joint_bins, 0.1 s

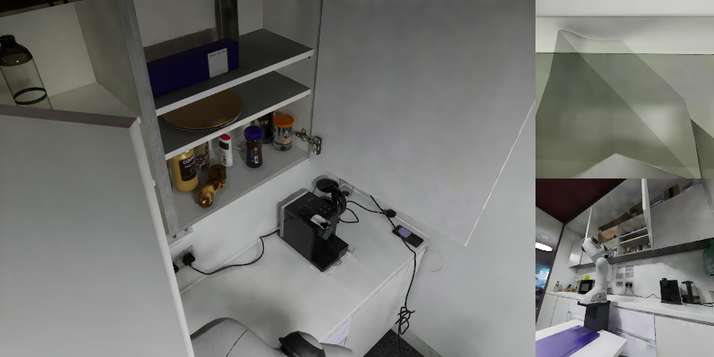R joints -48 -41 63 -99 9 159 71, 491 389 788, 98 10 -16, 10 -99 2, 51. Camera -359 496 1584, 58 -49 -64, -65 -76 0

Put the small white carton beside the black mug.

127 128 129 128 128 128 128 146
